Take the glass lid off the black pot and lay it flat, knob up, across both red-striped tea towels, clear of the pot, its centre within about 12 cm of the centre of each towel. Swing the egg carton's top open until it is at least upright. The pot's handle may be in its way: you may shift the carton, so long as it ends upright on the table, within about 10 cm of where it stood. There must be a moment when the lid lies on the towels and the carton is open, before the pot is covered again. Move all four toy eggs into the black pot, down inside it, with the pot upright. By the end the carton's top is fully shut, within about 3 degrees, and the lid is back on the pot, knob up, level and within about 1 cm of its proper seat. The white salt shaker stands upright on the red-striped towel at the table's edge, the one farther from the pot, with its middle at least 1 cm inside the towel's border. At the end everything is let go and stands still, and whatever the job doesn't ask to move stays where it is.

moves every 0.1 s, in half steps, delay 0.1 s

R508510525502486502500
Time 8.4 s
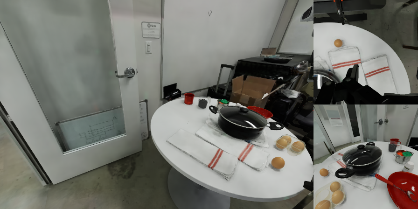C528 R606527329500598479412490454084e697425270

R515520552503470504500
R523530577505458505500
R524536593505454505500
R523540600505452505500
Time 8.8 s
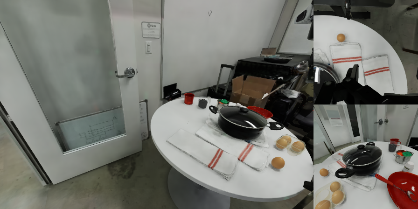C528 R609529334501598480419489442084e696425273

R519538602505450505500
R517534603505448505500
R515532603507448505500
R515532603507448507500
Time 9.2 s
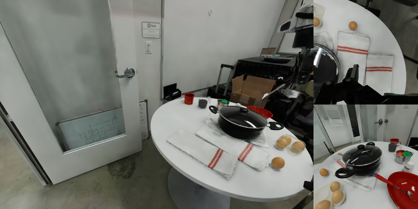C528 R614535346504598482436488424084e691424279

R515532603507448507500
R517532603507448505500
R517534605507448505500
R518534607507448505500
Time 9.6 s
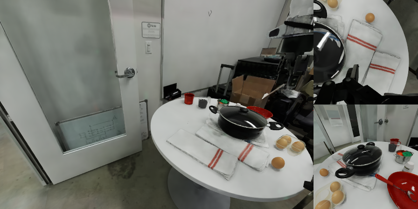C528 R617540359505599486458489410084e687424286

R518534607507448505500
R518534607507448505500
R518534607507448507500
R518534607507448507500
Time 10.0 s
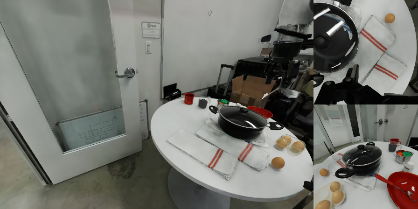C528 R621545372505599489482490402084e683425294

R520534608507448505500
R520534608509448505500
R518534609509448505500
R518534609509448505500
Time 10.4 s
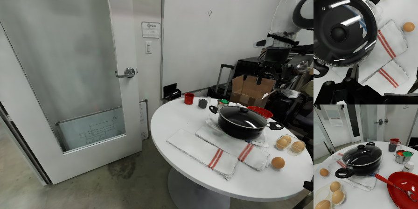C528 R625550385504600492507492401084e679428302

R520534608507448505500
R514524583507462503500
R511530575507466505500
R505530568507466505500
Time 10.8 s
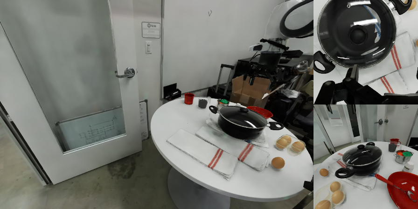C528 R628555396503600495530494405084e676430309

R505532564507466505500
R503522552505474505500
R501522544505478505500
R498522539505480505500
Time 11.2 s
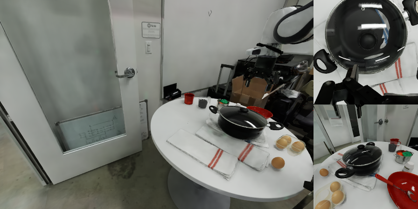C528 R630560402503600497543496410084e674433314

R496520535505482505500
R493520532505484505500
R493518530505486505500
R493516530503488506500
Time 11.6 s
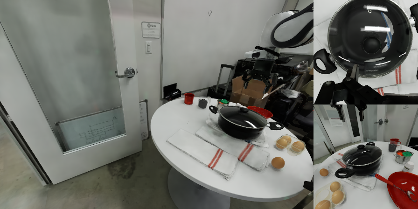C528 R631563405503600498551497414084e673434316

R495516529503488506500
R493514530503488506500
R492510526503490506500
R489504522503494506500
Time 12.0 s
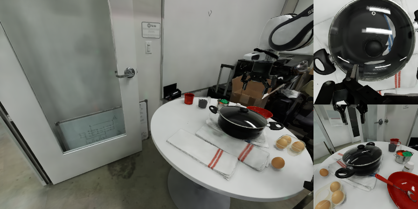C528 R632565406503600498555497417084e672435318

R489500520503496506500
R489498518503498506500
R489498518503498506500
R488498516503498506500
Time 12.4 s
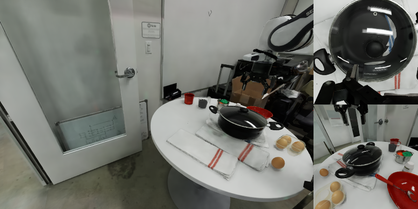C528 R632566407503600498556497417084e672436319

R492500513503498506500
R495500509
R497502505
hold
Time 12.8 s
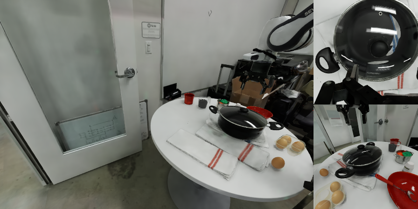C528 R631566409500600500557500418084e672436320

hold
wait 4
R500524498500500500492
R499552496500500500492
R499576494500500500494
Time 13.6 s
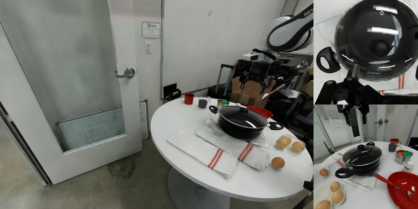C528 R630567409500600500557500418079e672437321

R499590492
R499590492
R501580492
R501558494
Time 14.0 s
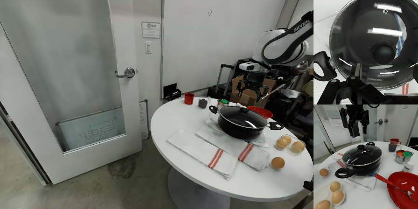C528 R629579409500600500557500418076e669441326

R501544496
R500534498
R500528498
R500520500
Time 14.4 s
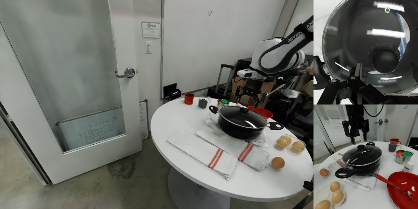C528 R630587408500600500557500418076e667444330

R500518500
R500516500
R498518500
R498520500
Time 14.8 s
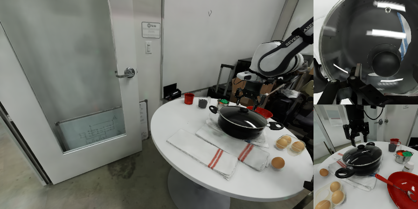C528 R630590408500600500557500418076e666446331

R498520502
R498516502
R498510502
R498506502
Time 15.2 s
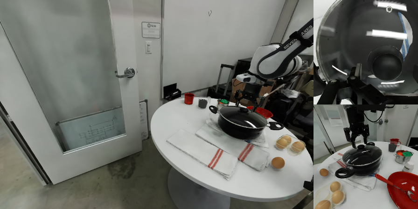C528 R630592408500600500557500418076e666447332

hold
hold
hold
hold
R500500500500500500460
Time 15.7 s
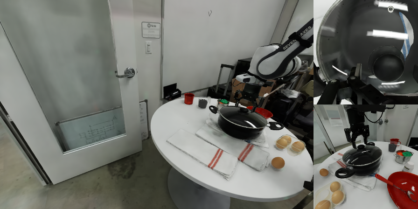C528 R629593408500600500557500418076e665448333

R500500500500500500460
R500500500500500500460
R500500500500500500460
R500500500500500500460
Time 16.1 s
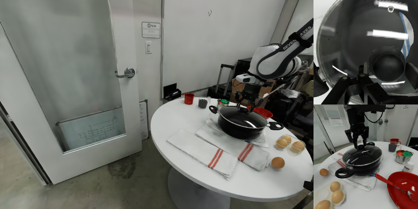C528 R629593408500600500557500418052e665448333

R500500500500500500460
R500500500500500500460
R500500500500500500460
R500500500500500500460
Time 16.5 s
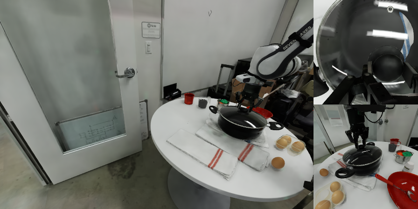C528 R629593408500600500557500418046e666447333

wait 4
R500472500
R500442500
R488424488
R476406476
R456414457
R443432439
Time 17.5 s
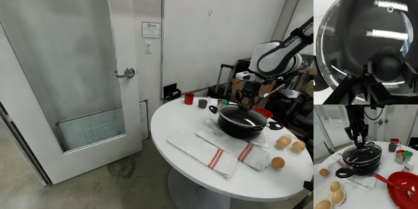C528 R627588408499600500558501419046e666446331

R438454421497504496490
R441470413497504494490
R443476414499504494490
R446476418499504494490
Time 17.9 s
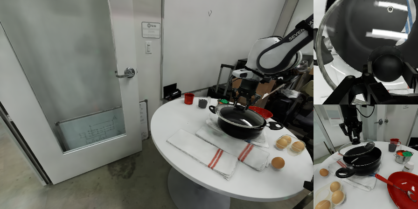C528 R616585400498600500559501419046e664443327

R447474424501504494490
R447474428503504495490
R448474430503504495490
R448474432505504495490
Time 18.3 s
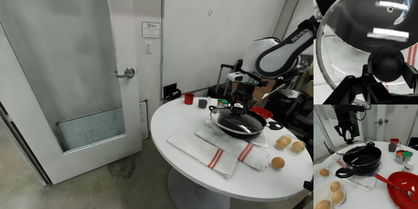C528 R605587389498600497559499419046e660443324

R448474434505504495490
R446476434505504495490
R444476434508504497490
R445478436508504497490
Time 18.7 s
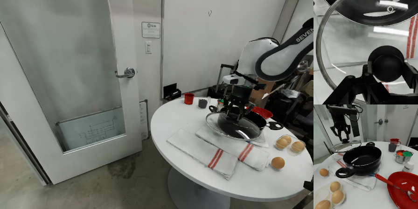C528 R595587379499600497558498419046e656443321

R443482437508504497490
R443484439506504497490
R446500444506504497490
R447514450506504497490
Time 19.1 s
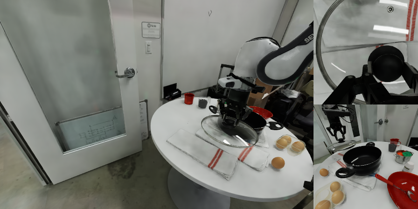C528 R585587369499600497558498419046e653444318

R460540468508504497490
R471562485508504497490
R484576499506504497490
R491582510506504497490
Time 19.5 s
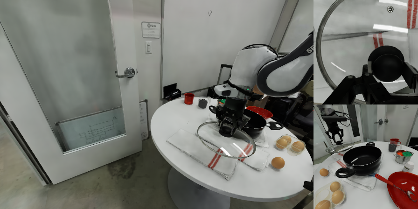C528 R580594361499600497558498419046e648447318

R494554515506504497490
R494548515508502497490
R493538517508502499490
R494534515508502499490
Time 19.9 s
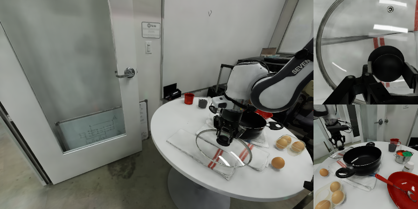C528 R580606361499600497558498418046e643455322

R494522513508502499490
R496518513508502497490
R496514513508502497490
R496510513508502497490
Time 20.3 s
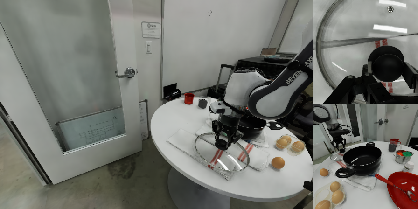C528 R579613361499600497558498418046e640459324

R496508513508502497490
R496506513508502497490
R496504513508502497490
R496504511508502497490
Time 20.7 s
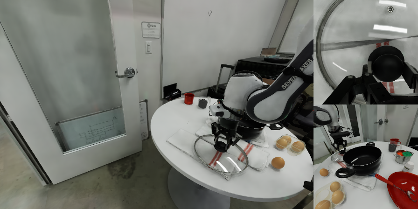C528 R579616361499600497558498418046e639461326

R498506511508502497490
R499506508506502497490
R499504508506502497490
R501504508506502497490
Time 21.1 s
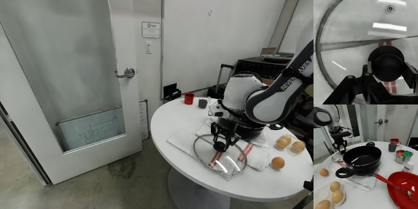C528 R579616362499600497558499418046e639462326

R501504508506502497490
R501504506505502495490
R503502506505502495490
R503502506505502495490
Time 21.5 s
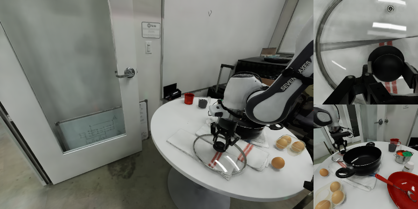C528 R578617362499600498557499418046e638462326

R505502503
R505502503
R505502503
R505500503
